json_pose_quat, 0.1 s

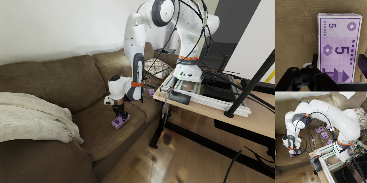R 296 466 204, 0 -1 -100, -99 14 0, 68. Camera -76 812 779, 44 -70 -56, -85 -53 0
{"arm": {"position": [0.296, 0.466, 0.204], "rotation": [0.000, 0.656, -0.755, 0.003], "gripper": 0.068}}

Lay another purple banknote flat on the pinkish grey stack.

{"arm": {"position": [0.295, 0.461, 0.221], "rotation": [0.002, 0.653, -0.758, -0.001], "gripper": 0.088}}
